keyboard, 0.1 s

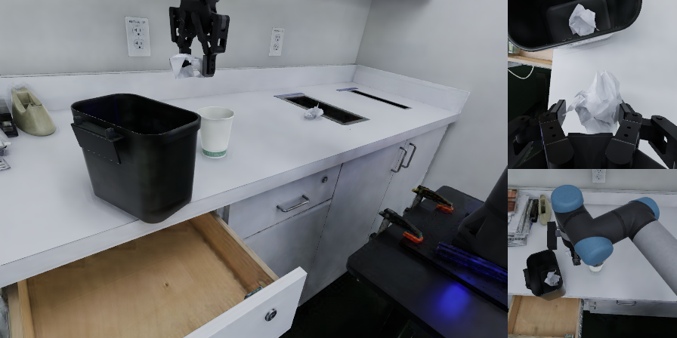R -96 107 568, -1 100 0, -74 0 67, 59. Camera 329, 5 49 87, 99 -11 0

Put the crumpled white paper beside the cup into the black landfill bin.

> a17 f1 s31 q3 x39
